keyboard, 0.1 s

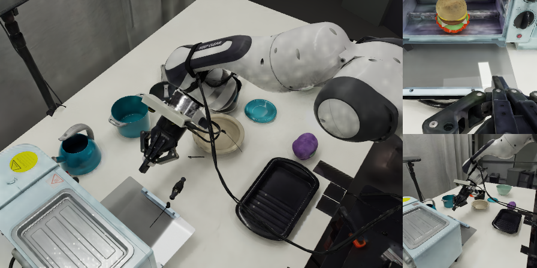R -150 845 567, -55 54 -64, -76 0 65, 1. Camera 947, 0 78 63, 100 0 0

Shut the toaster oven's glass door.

> f1 w4 x1
